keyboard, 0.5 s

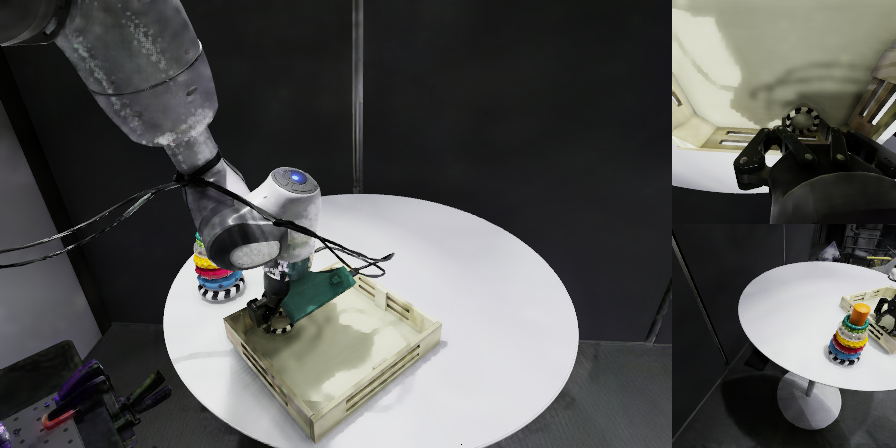R -122 548 594, -17 96 20, -73 1 -68, 59. Camera 568, -1 49 87, 100 2 0

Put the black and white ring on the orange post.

> a7 r63 s16 e1 x17
